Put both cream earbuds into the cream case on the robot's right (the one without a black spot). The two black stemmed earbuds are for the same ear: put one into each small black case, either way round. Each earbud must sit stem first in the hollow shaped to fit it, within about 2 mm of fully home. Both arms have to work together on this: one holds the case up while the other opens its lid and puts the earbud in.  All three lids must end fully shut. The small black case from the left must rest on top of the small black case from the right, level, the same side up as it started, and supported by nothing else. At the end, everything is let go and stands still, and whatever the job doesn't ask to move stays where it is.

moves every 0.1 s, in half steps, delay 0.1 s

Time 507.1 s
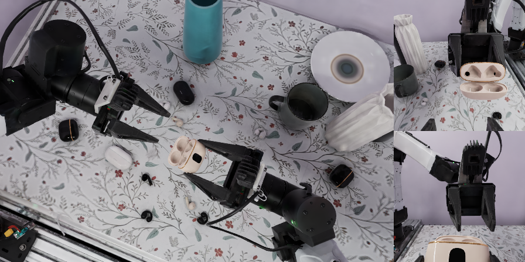C574 R499627274410480538539498592054 L488630287589527463461502408043

L498620539512494560492
L498606541515494556495
L503598537517496556500
L505596536516496554500
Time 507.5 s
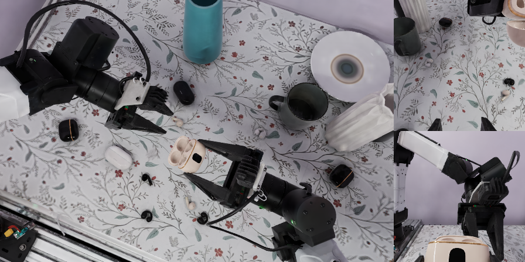C574 R499627274410480538539499592054 L488646294580553471466498406034

L505596536514494554500
L502596540514494554500
L502590538513494551500
L499570530510494539500
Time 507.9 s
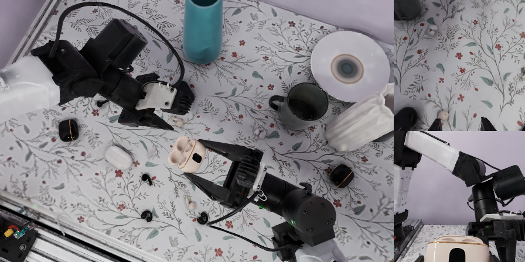C574 R499627274410480538539499592054 L490658299564573478469499405034

L497560525508494533500
L497552520507496529500
L504544522505496526500
L505542518502498523500
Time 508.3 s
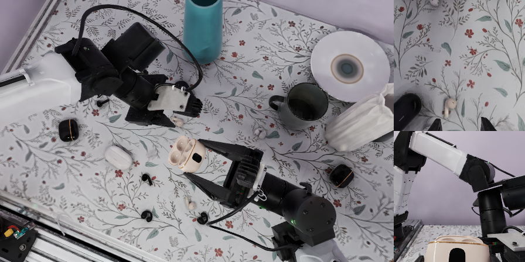C574 R499627274410480538539498592054 L490665303552584485471501404034

L501540513501498519500
L499532509499498515500
L501530508499498513500
L504530509499498513500
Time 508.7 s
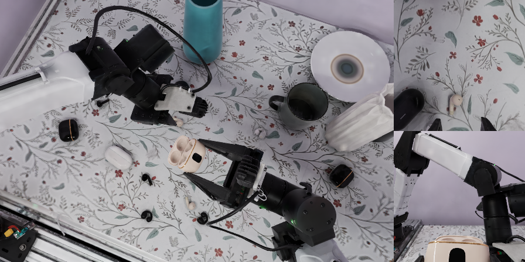C574 R499627274410480538539498592054 L490669305545588488472501404034

L506532511499498513500
L505532507498498511500
L503526503497498510500
L503520501496500506500
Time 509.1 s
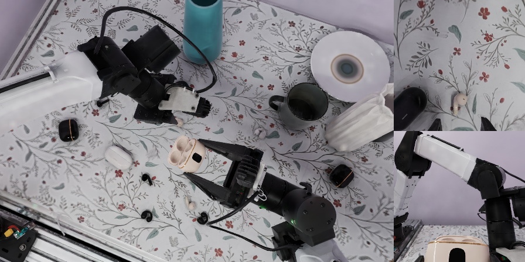C574 R499627274410480538539498592054 L490671306540591490473502404034

L505514502495500504500
L505514502
L504516500494500502500
L502516499494500502500
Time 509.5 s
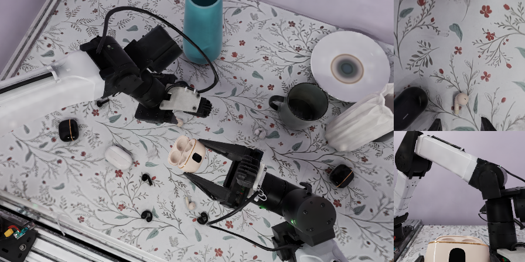C574 R499627274410480538539498592054 L490672307540591490473502404034

L501510497
hold
L504496499
L504494499
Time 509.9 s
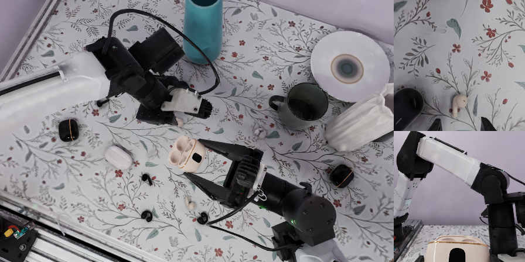C574 R499627274410480538539498592054 L490674307538592489473500404034

L502496499
L502496499
hold
hold
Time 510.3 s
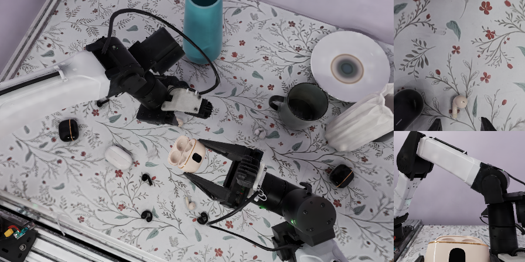C574 R499627274410480538539498592054 L490674306538592488472499404034

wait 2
L504518500
L506534500500502500500
L506536500
L504548499
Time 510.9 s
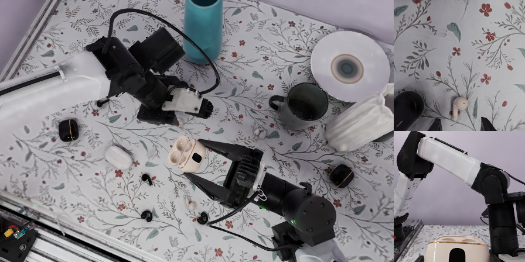C574 R499627274410480538539498592054 L491674307539591488472500404034

L503550497501502502500
L502550495
L502548493
L502544493501504502500
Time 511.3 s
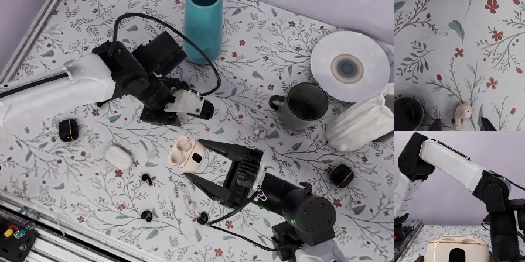C574 R499627274410480538539498592054 L492678307539591488472500404034

L499542492
L499540492
L498540490
L498540490
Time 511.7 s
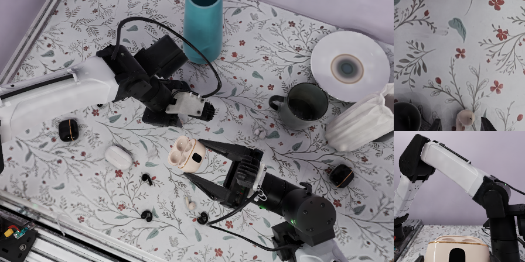C574 R499627274410480538539498592054 L492681307540591489472500404034

L496536491
L496532491
L496528489
L496524489
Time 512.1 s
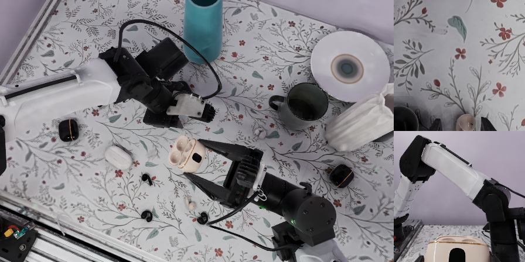C574 R499627274410480538539498592054 L492682307540591489472500404034

L494524489
L494524489
L495522491
L497514497
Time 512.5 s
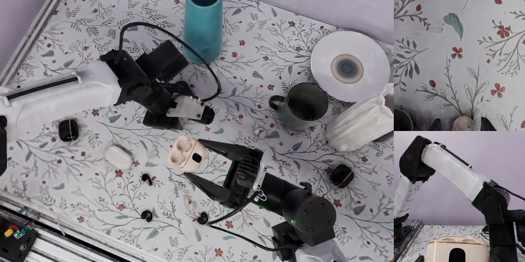C574 R499627274410480538539498592054 L492684306539591488471500404034

L500506500
L499500503
hold
hold
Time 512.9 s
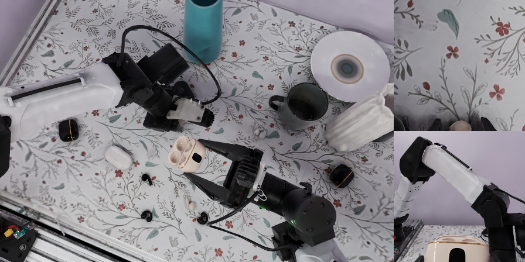C574 R499627274410480538539498592054 L492686306539591488470499404034

hold
L498500501501500502495
L498500501501500502495
L498500501501500502492
L498500501501500502492
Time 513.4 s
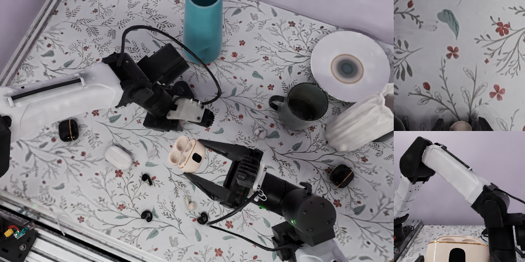C574 R499627274410480538539498592054 L492686306539591488470500405028

L498500501501500502492
L498498501500500500492
L500498500498500501492
L500500500498500501492
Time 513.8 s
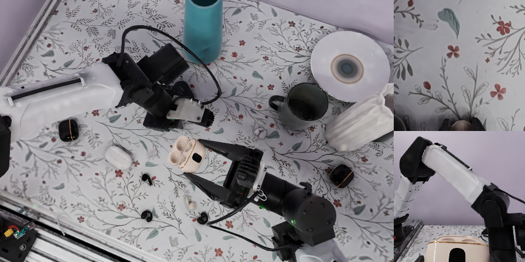C574 R499627274410480538539498592054 L492686306538592488470500405018

L500498500498500501492
L500498500498500501495
L500498500498498501495
L497468499500498500506
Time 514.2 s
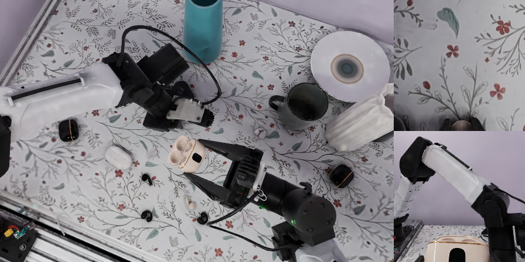C574 R499627274410480538539498592054 L492686306538592488470500405018

L495436498
L484436491
L477440490
L472446487504496494500
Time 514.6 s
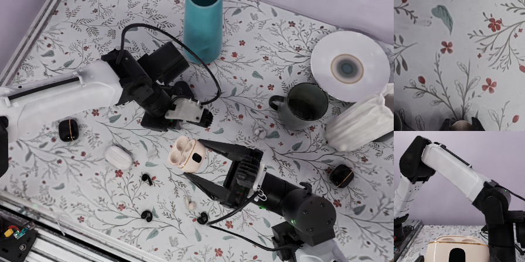C574 R499627274410480538539498592054 L490683305536592486470497405018

L468456489504496494500
L473466491504496494500
L478472493504496494500
L482472498503496492500
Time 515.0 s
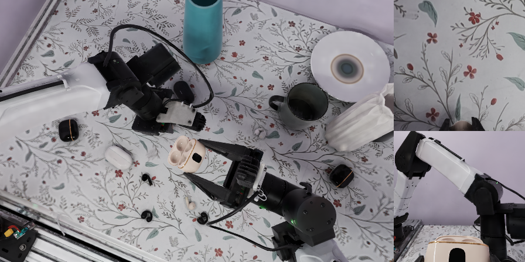C574 R499627274410480538539498592054 L486681301535593485470496405018

L485468501505494492500
L487466505507494489500
L490466508507494489500
L496468512507494489500
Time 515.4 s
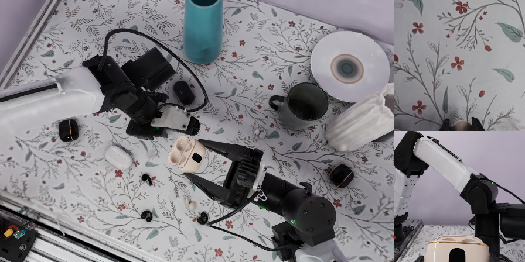C574 R499627274410480538539498592054 L483681299534593484470495405018

L501470515507494489500
L501472515507494491500
L501472513507496491500
L501472513507496491500
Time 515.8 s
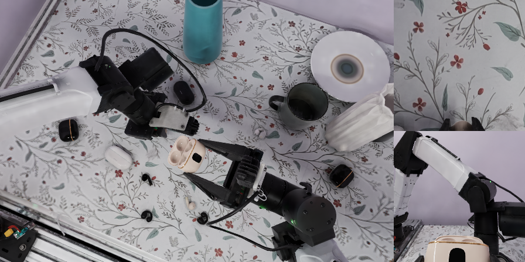C574 R499627274410480538539498592054 L483680299535593485471496405018

L501474513505496492500
L502480510504496494500
L502494506
L500504500
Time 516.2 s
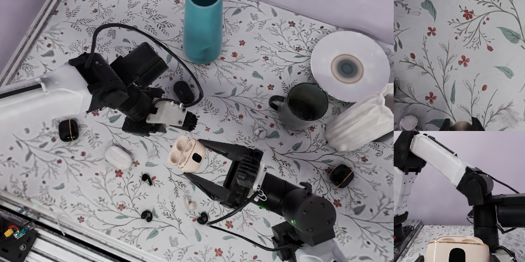C574 R499627274410480538539498592054 L483676301539591489472500404018

L499508496
L499508496
L499506496
L499506498
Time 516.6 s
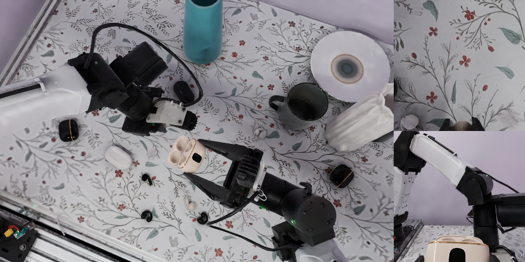C574 R499627274410480538539498592054 L483676301539591489472500404018

L499504498
L499504498
L499504498
L499504498
L499504498
R500490496504514500500 L499534498
R503480490508528503500 L498562501
R503470486509542507500 L498564501
R504468483509550507500 L501552502
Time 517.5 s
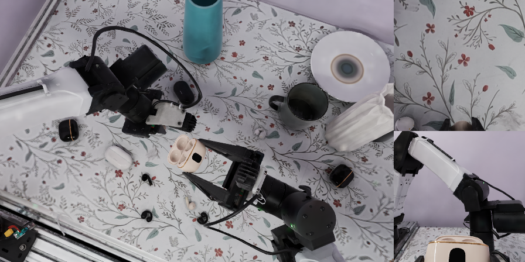C574 R498624273412478542543496590054 L482680301538592488473499404018

R509472490510554509500 L507530506
R518478497509558507500 L507516508
R522484502507560508500 L507514506
R525480499508562510500 L503516503
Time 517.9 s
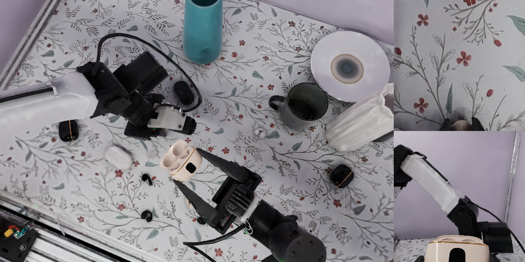C574 R497618270423472557561492579054 L482684301538592488473499404018

R525474497510560509500 L501516502500500500521
R528472494512562510500 L500516500498500501521
R531470492512562510500 L498516501498500501515
R533472492512562510500 L498514501
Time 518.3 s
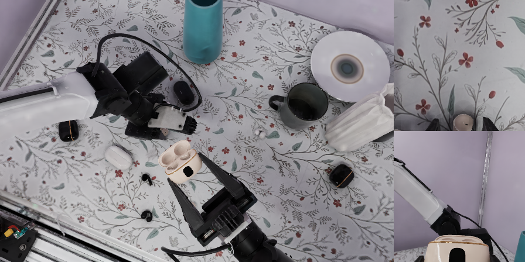C574 R496614268440466572579491561054 L483684301539591489473500404037

R532482494507546508500 L498512501
R532490499504532505500 L497508499
R529496504501520504500 L498482501
R520498501501512504500 L498458501
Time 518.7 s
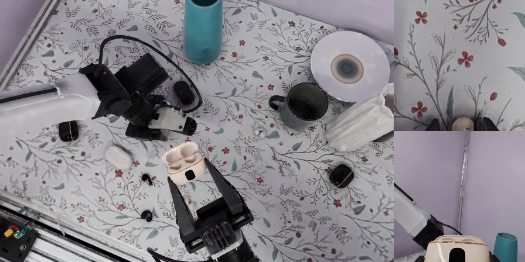C574 R498611267456461581590491544054 L482686301538592488473499404038

R515498499501508502500 L497438503
R511498496 L497416503
R507500495 L503400507506500504495
R504502494 L502396506507502508495
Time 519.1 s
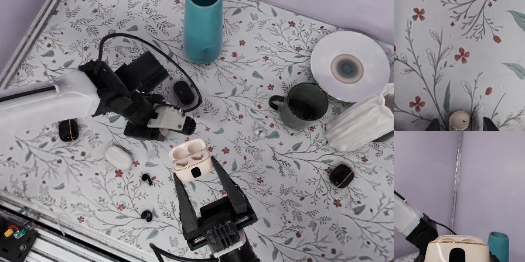C574 R500610268460461583591491540054 L482683301536592487473497404037

R500506496 L501406504510502509495
R499506496 L496434495511504524500
R497504499 L493460488515506539500
R497502499 L498474484517508549500
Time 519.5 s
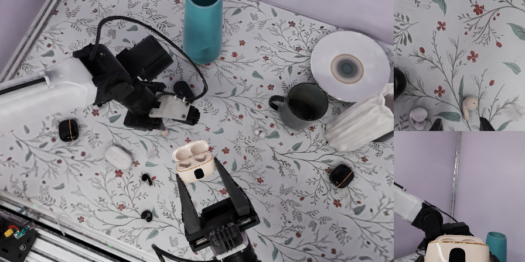C574 R501611267460460583591491540054 L483672304530595492473500404032

R497502499 L494496483518508558500
L478512483514504565500
L470508488517502568500
L469502491515502556500
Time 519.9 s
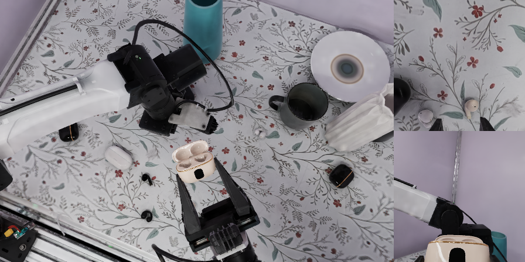C574 R501611267460461583591491540054 L488674303507600499468501405032

L464500490513502544500
L462498489507500536500
L469496492507500529500
L481498496507500525500
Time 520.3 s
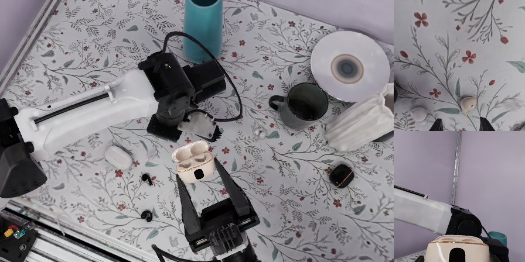C574 R501611267460460583591491540054 L486676302492600503467500406032

L484496491507502519500
L485490489505502513500
L486482490504502509500
L486482490503502507500
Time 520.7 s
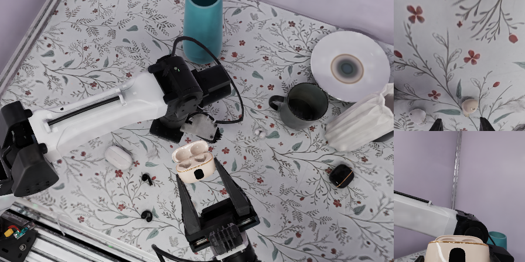C574 R501611267460460583591491540054 L485678302486599505467500406032

L486482490503502507500
L486482492503502507500
L488482492500502506500
L493482492
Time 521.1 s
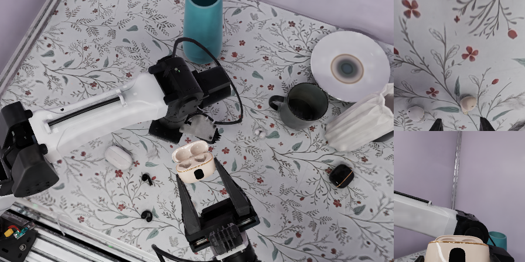C574 R501611267460460583591491540054 L484678302483598505467499406032

L499484496
L503486501
L506488504
L506490504
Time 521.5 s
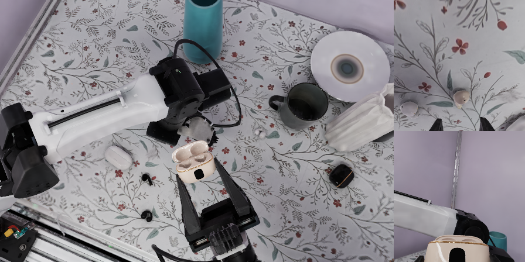C574 R501611267460460583591491540054 L483677301481598504466498406032

L506492504
L503494503
L503496501
L503496501
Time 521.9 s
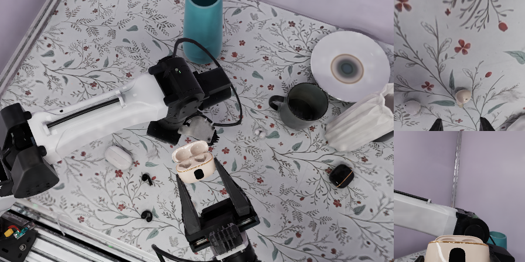C574 R501611267460461583591491540054 L483676301482598505467499406032

L503496501
L503496501
L503496501
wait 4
L499514498502492499500
L497526499503484501500
L497528499503484501500
L497538497501482502500
L496542495499484503500
L493544494499484503500
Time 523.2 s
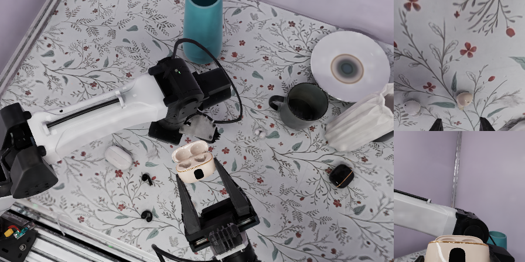C574 R501611267460461583591491540054 L484678301483598505472500404032

L493544494499484503500
L494542496499488503500
L497538497499492503500
L497536499
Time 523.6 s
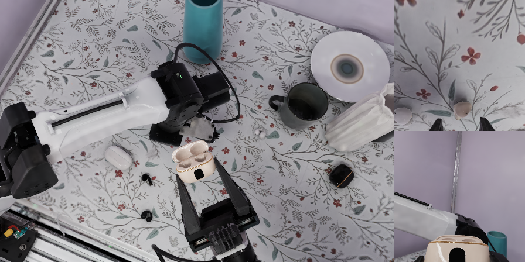C574 R501611267460461583591491540054 L483681301482598505478501403032

L497540497
L494538496
L492536495498496505500
L492532495498496505500
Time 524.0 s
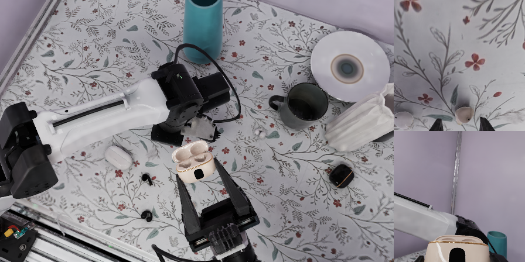C574 R501611267460461583591491540054 L484682301483598505479502402032

L492532495498498505500
L492530495498498505500
L492530495498498505500
L492524495
